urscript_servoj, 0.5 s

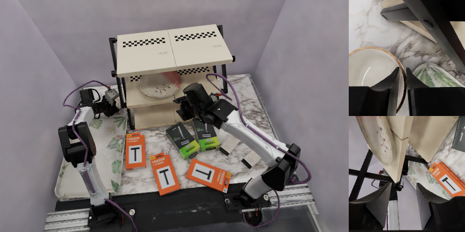R joints 40 88 92 -45 17 104, 352 -33 296, 73 24 -64, -61 -20 -77, 41. L joints 10 127 95 -20 46 47, 541 297 68, 55 -63 -55, -79 -61 -9, 10. Camera -140 20 962, 55 -4 -83, -10 -99 -2
servoj([0.6977, 1.5446, 1.6041, -0.7838, 0.2966, 1.8100]) # right
rq_move(129) # right
servoj([0.1732, 2.2132, 1.6651, -0.3412, 0.8000, 0.8259]) # left
rq_move(224) # left

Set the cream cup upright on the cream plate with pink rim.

servoj([0.6978, 1.5423, 1.6066, -0.7797, 0.2915, 1.8081]) # right
rq_move(127) # right
servoj([0.1840, 2.1409, 1.6866, -0.3348, 0.8458, 0.8578]) # left
rq_move(255) # left
